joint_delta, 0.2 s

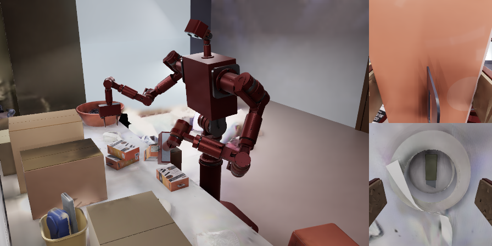R joints 138 -57 -76 -67 14 117 63, 444 -597 99, 0 0 -100, -100 -1 0, 74. L joints 42 62 -44 -95 -94 69 -26, 391 160 198, -8 -84 -54, -25 -50 83, 53. Base. Head 0 60. Camera 929 1546 889, -41 -84 -34, -90 44 0

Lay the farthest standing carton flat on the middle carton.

R500500500500500500500499 L538486485489493478505490 B500500500 E500499
